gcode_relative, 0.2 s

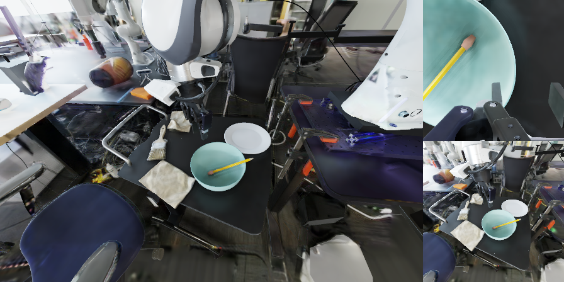R 524 118 122, -14 13 -98, 70 -69 -19, 45. Camera 430 471 437, 11 -71 -70, -99 -14 -2

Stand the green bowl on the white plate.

G91 G1 X-1.8 Y2.2 Z-12.9 A0.0 B0.0 C0.0 S45.1
